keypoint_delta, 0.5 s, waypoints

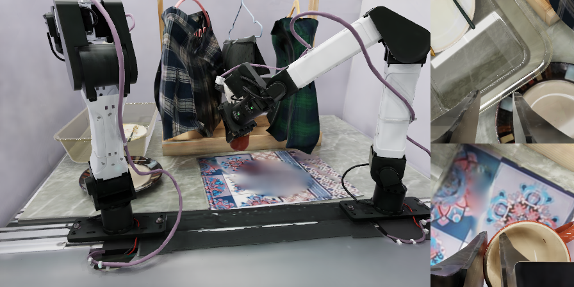R 43 321 809, -42 58 70, 80 -12 59, 13. L -288 184 825, 30 56 77, 85 20 -48, 28. Camera 439, 0 39 92, 100 0 0

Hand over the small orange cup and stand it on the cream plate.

R564479479445505406404507406 L590490388560513413584518453
